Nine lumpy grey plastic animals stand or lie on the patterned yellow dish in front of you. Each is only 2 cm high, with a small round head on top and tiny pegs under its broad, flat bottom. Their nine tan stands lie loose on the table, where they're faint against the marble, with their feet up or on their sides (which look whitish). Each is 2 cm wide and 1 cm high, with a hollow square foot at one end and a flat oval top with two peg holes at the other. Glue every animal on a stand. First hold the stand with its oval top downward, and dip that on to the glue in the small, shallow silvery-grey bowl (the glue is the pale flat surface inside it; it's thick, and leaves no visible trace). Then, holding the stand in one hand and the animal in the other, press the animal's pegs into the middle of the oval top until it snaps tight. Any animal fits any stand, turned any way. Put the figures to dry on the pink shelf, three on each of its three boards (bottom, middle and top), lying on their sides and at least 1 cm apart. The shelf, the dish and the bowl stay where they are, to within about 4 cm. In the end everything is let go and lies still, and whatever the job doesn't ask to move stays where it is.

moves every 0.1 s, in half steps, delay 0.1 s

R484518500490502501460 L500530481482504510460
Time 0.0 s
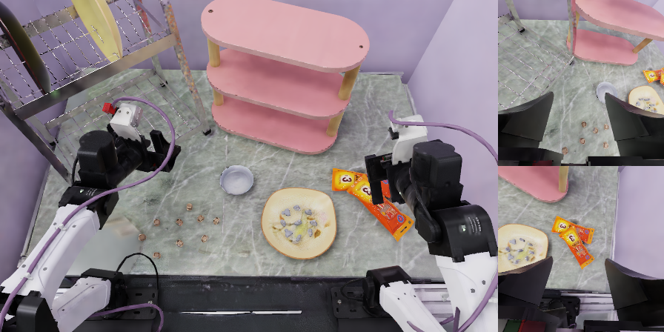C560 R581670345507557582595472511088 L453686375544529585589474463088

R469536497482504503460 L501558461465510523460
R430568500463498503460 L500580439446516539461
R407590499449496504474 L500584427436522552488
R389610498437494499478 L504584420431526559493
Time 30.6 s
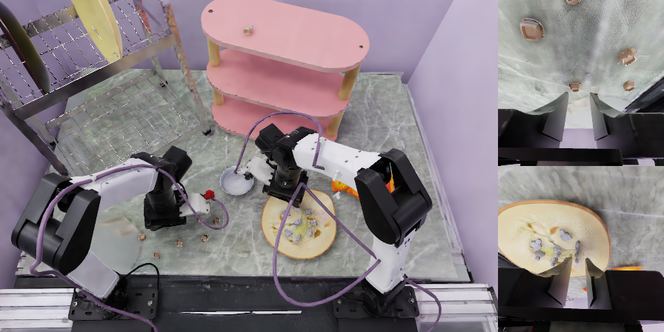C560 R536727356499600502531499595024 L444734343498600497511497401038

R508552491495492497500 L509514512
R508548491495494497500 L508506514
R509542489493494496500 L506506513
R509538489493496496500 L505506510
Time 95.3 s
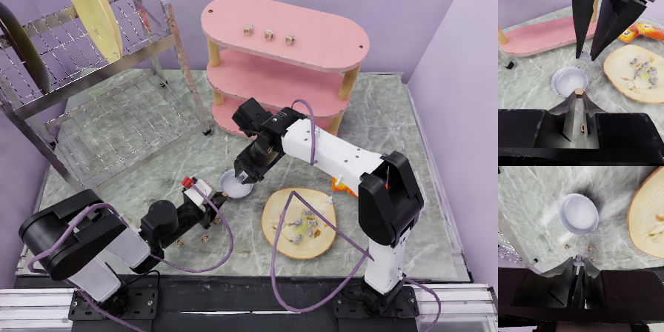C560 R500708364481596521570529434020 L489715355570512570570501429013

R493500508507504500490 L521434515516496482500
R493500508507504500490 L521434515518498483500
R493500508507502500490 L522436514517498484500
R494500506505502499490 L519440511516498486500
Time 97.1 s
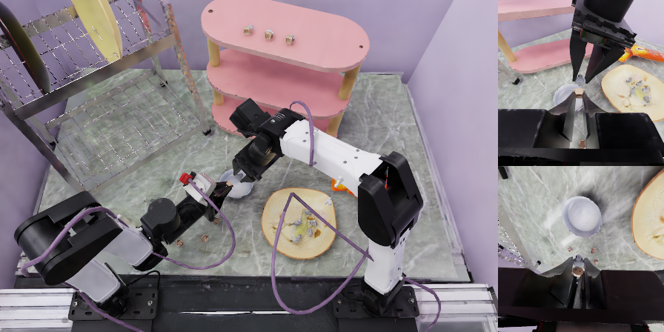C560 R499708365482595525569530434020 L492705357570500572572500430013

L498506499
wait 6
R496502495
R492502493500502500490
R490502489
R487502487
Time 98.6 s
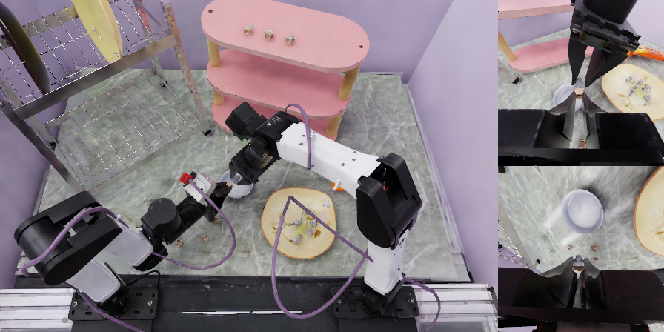C560 R497708363482595525569531434020 L492706357570501572572500430013

R488502486
R488502486
R491502488
R490502489
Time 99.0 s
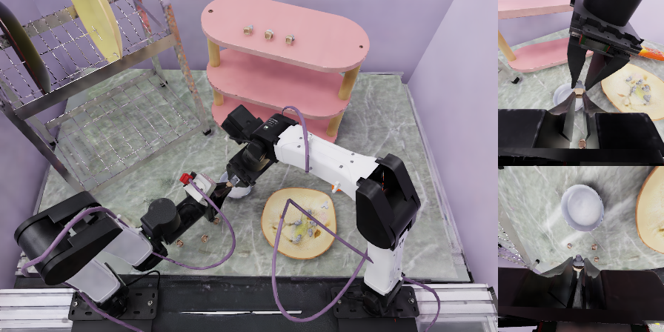C560 R496708362483595526569530434020 L492706357570501572572500430013

R490500489
R490500489
R490500489
R492500490
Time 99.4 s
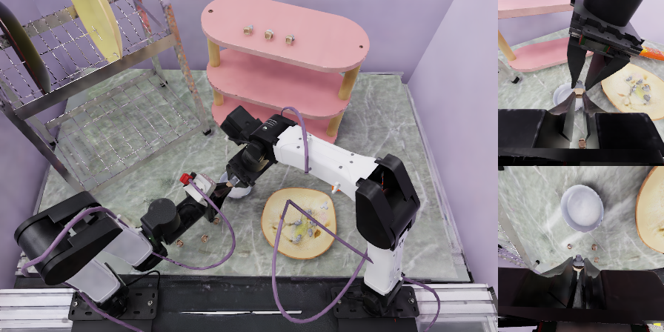C560 R496708362483595526568530434020 L491706357570501572572500430013

R492500490
R494500491
R494500491
R494500491
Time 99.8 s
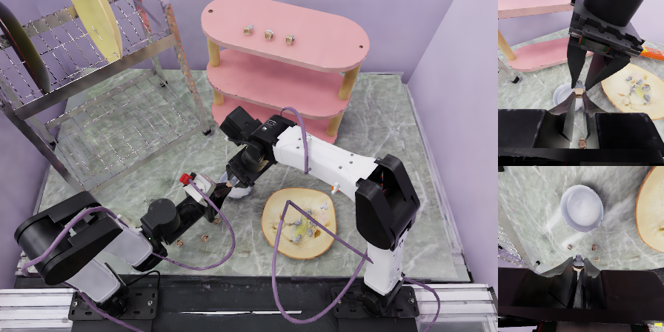C560 R496708362484595527568530433020 L491706357570501572572500430013

R494500491
R494500491
R494500494
R494500494
R494500494
R494500494
R494500494
R494500494
R494500494
R494500494
R494500494
R496500495
R496500495
R496500495499496502523
R496500495499496502523
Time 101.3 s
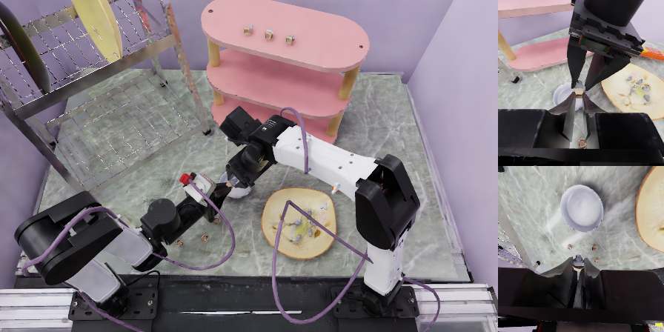C560 R496708362484595526568530433021 L491706357570501572572500430013

R498500496499496502520
R523504523507506492500 L502496501
R538506537507510488500 L502494501
R538508535508510486500 L502494501
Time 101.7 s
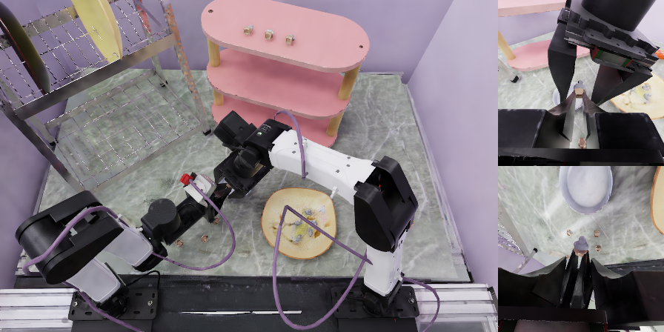C560 R490707356475595520570532436042 L491707357570502571571500430013

R535508531508508486500 L502494501
R549492539508506486500 L502494501
R557478544506502487500 L502496501
R558464551505498491500
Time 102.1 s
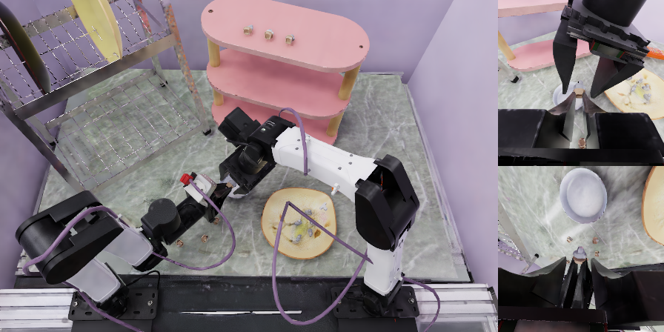C560 R494708360480595522569530434042 L492707357570502571571500430013

R548450555507496497500
R534460532509476496480
R528478508509458494480
R534498486506432490485 L488506493497498505500
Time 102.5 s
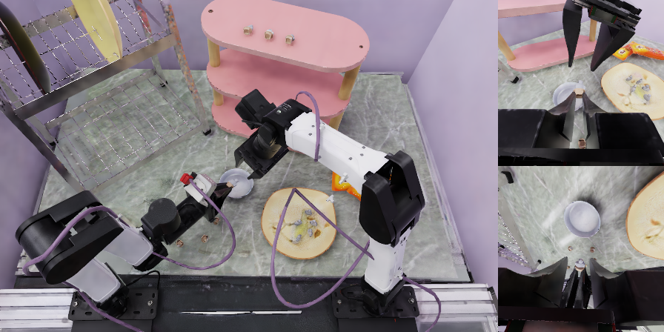C560 R503704367483596524572529436031 L492706357570502571571500430013

R541506478506412487500 L474516484492498509500
R555512475504402486500 L471504508488488512500
R563518470503398483500 L470498533484480514500
R562518467503396483500 L484476577483470516500
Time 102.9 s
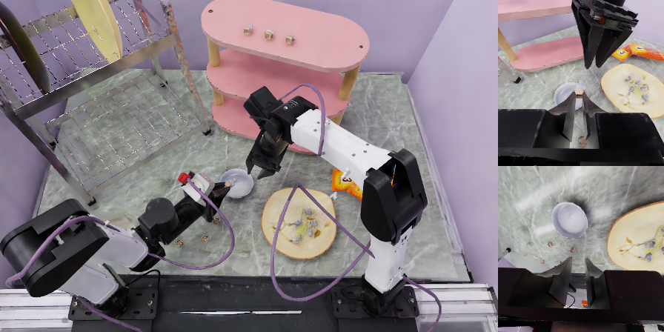C560 R510707366482597519591524467023 L490704357569502572572500431013

R560516466504394486500 L493452615483462516500
R560514466503394488500 L501436634484458514500
R561514469503394488500 L500434638483456513500
R563510470503394488500 L503444638480458514500
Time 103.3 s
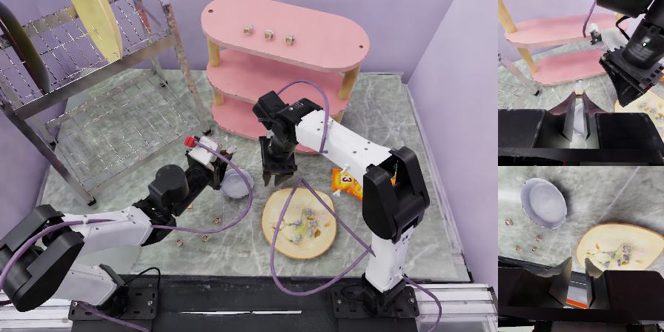C560 R519712362485598509598514512023 L492687374556502582583501443013

R562508472505394489500 L506458640477460514500
R563508470505396489500 L515470645481464512500
R562506472505396489500 L522478652486470508500
R562506475505398489500 L526508642487478506500
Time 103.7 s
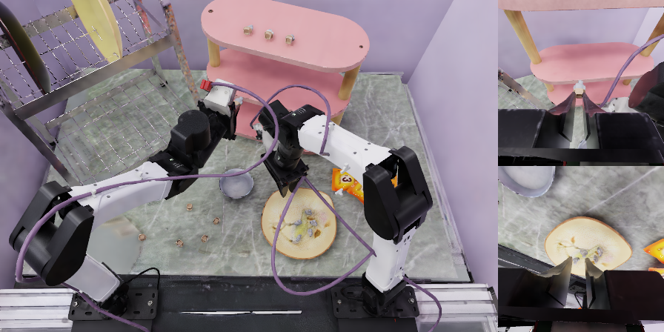C560 R529717358490599502582508557023 L497671397541504591591501459013

R563508477505398489500 L524532629488486504500
R559514480506408490500 L519552600488492504500
R553518486508416491500 L517556580491496504500
R537524492509436494500 L513556552495498501500
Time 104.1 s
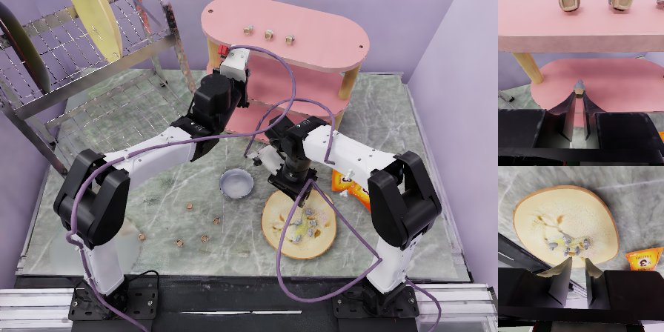C560 R539721352497600496549505587023 L501671416534507594594501466013

R524530498509454496500 L510554534
R511526505510472499500 L506552518
R503522507509484501500 L502542513499502497500
R495506511510492503500 L501536510
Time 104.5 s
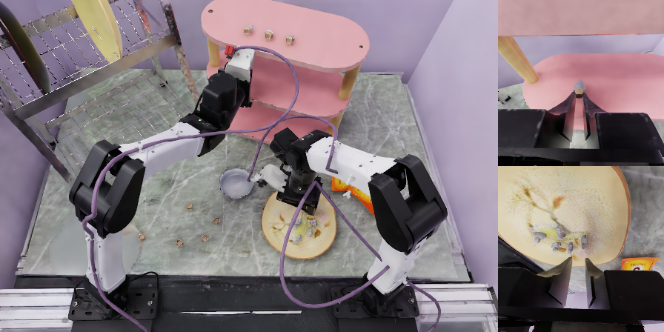C560 R545727350502600495529504596023 L503678421533511594594502467013

R491498511509496505500 L499538506
R493494508507498504500 L499542506
R493494503504498505500 L500542504
R495492501 L500536504
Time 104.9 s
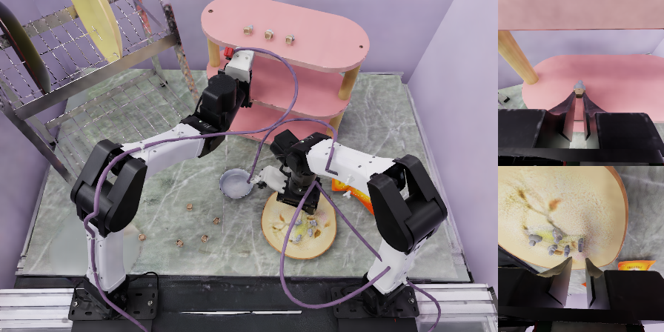C560 R545728351502600497527502596023 L503678421532509594595502467013

R495492501 L500534504
R493492500 L500532504
R496492500 L501532503
R497496501 L502522501
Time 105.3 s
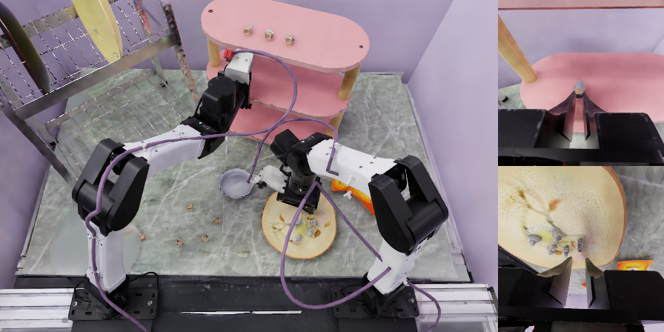C560 R545727352501600499527501596023 L502681422533509594594501467013

L503508499
L503494499
L500490500
L500494500
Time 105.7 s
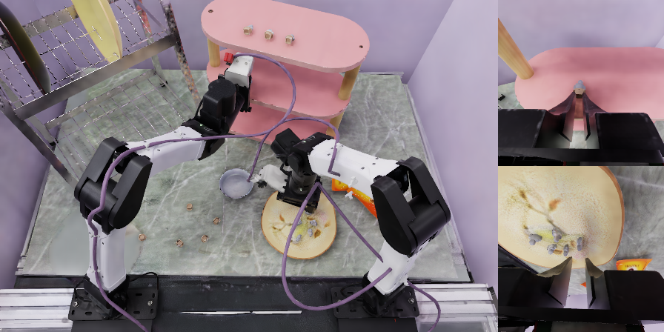C560 R544727352500600500527500596023 L503684422534511594594501466013

L500496500
L500496500
L500496500
L500496500
L500496500
L500496500
L500496500
L500496500
L500496500
L500496500500498500514
L500496500500498500514
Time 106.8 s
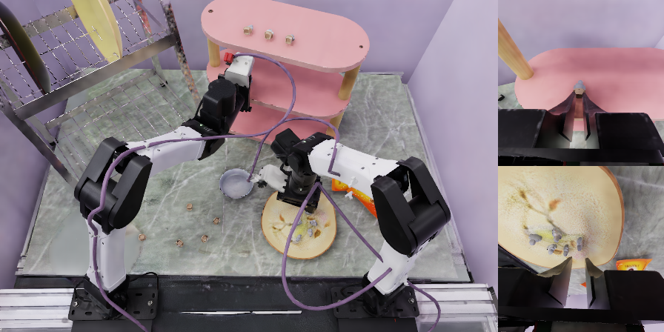C560 R544727352500600500527500596023 L503684422534510594594501466014

L498496499500498500512
L500496500
hold
L500496500
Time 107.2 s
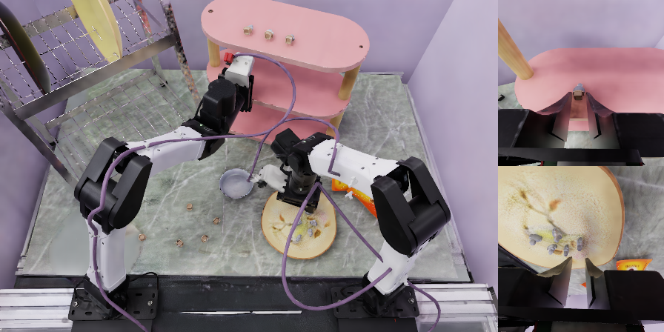C560 R544727352500600499527501596023 L503684422534510594594501466026

L500496500
L494482482
L486470466
L470470426496500502500
L457470390494502506500
L440502356479516523500
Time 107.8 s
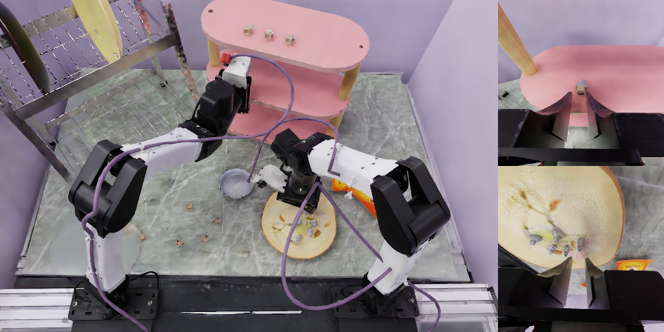C560 R544727352500600499527501596023 L500683418532513594594501467026

L433536340465530538500
L416578341452542553512
L407612345442550565512
L398632352437554569509
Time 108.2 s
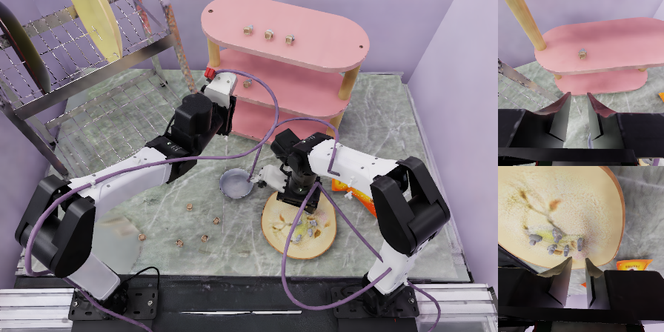C560 R544727352500600499527501596023 L490680396539527588590508457033

L389638351435554573500
L390636346435554573500
L391626345436556571500
L391618345436556566500
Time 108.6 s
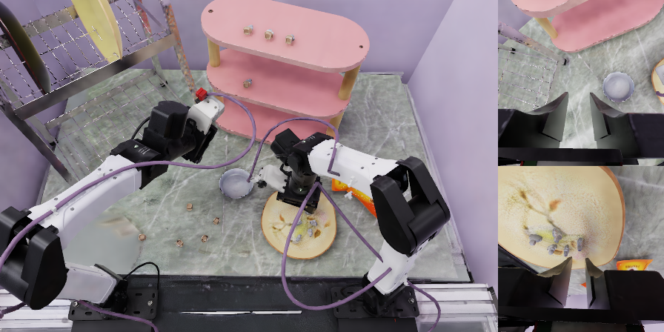C560 R544727352500600499527501596023 L474692379541559569576520438038

L388614345437556565500
L390610346437556562500
L393606346438556560500
L394602351439554559500
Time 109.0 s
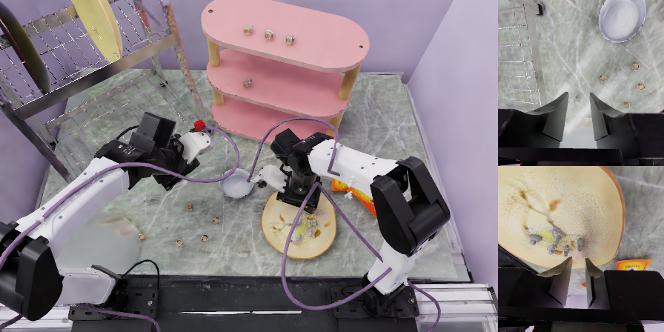C560 R544727352500600499527501596023 L458705363530585544555522419038

L392598357440552557500
L400596371445544551500
L407594383450536547500
L427586404458528538500
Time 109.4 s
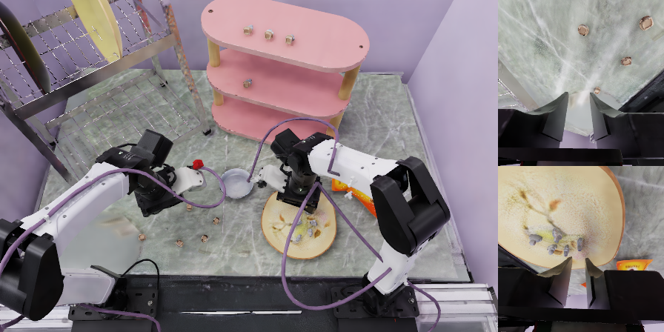C560 R544727352500600499527501596023 L446717347514597518533512406038

L442576422465520530500
L461560446474516519500
L471548459480512514500
L483534471486510508500
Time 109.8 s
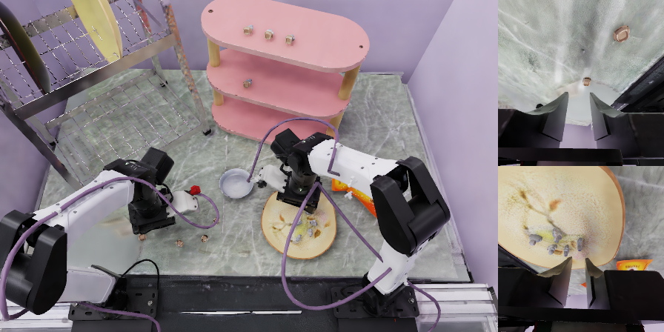C560 R544727352500600499527501596023 L439726338502600505525504403038

L487526476487508506500
L488520474488506504500
L486520473487506506500
L487520471487506506500
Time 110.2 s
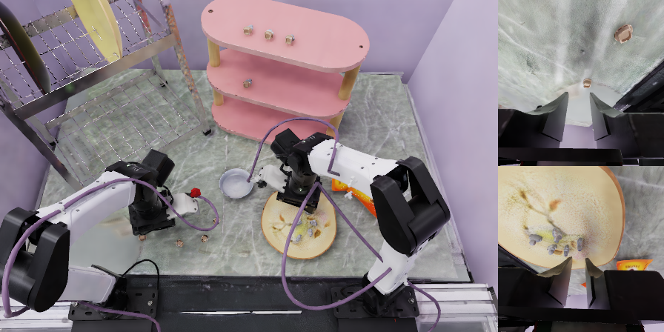C560 R544727352500600499527501596023 L438728339502600506524505403038

L485520470485506505500
L487516471487504506500
L493508481491504504500
L497502489
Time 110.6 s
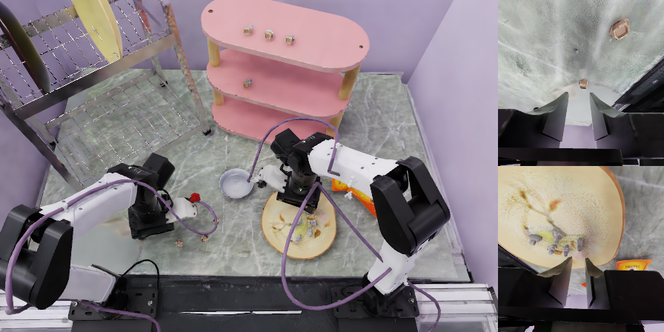C560 R544727352500600499527501596023 L437730336500600502522502402038

L498500492
L498500492
L497500493
L499500495
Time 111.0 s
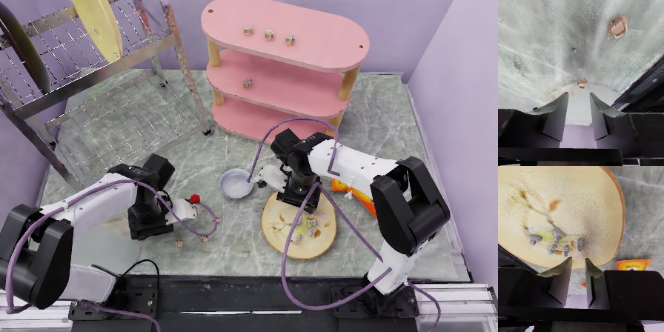C560 R544727352500600499527501596023 L437730336499600501521501402038

hold
hold
hold
hold
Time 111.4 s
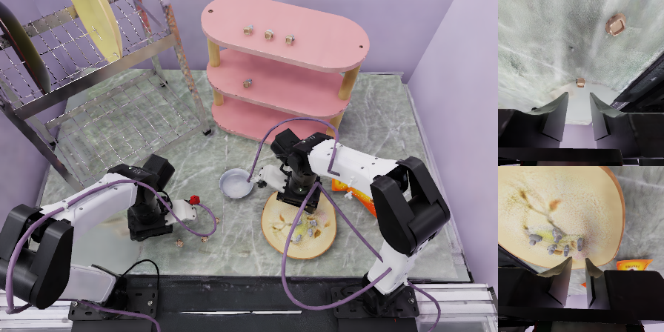C560 R544727352500600499527501596023 L437730335499600500521500402038

hold
R500508500 L500502500501502498500
R499516502501496498500 L501504498501506498500
R499524502 L501506498501510498500
R500530500500494500500 L502506501501512498500
R500530500501492498500 L503508507504514498500
R499528502502490501500 L505510508505514496500
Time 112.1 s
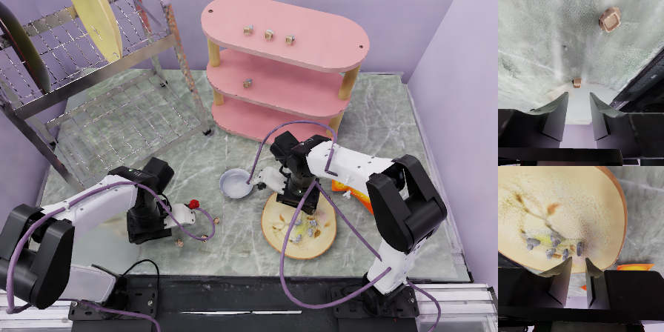C560 R544730352500600499526501597023 L436731334498600498518498402038

R498526503502492501500 L505516510507512497500
R498524503502492501500 L508520514508508495500
R497516501502494501500 L510520515508506495500
R497510501 L510520515507504497500
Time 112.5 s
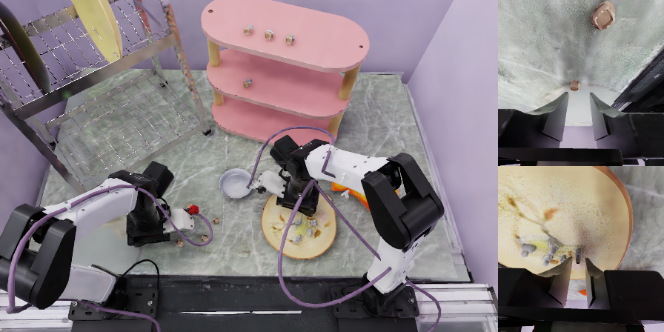C560 R544734352500600499523501597023 L435734333498600497513498401038

R498504499 L510514515507502497500
L510508515507502497500
L508504514507502497500
L508502514505502496500
